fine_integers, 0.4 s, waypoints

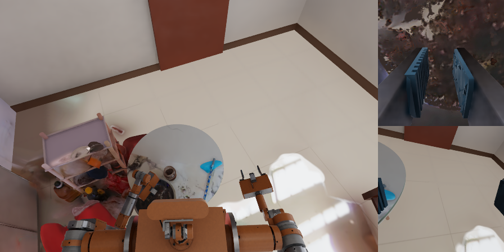R 391 -382 258, 94 2 -35, 13 -95 29, 88. L 340 213 63, -7 -17 -98, -82 57 -4, 19. Camera -81 -42 1470, 55 1 -83, -3 -100 -2
39108,-38218,25769,24223,4091,16830,8800,34011,21308,6299,13840,-26554,1832,1949

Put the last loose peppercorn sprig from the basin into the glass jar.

39108,-38218,25769,24223,4091,16830,8800,29339,25897,3641,13847,-26319,2021,1900
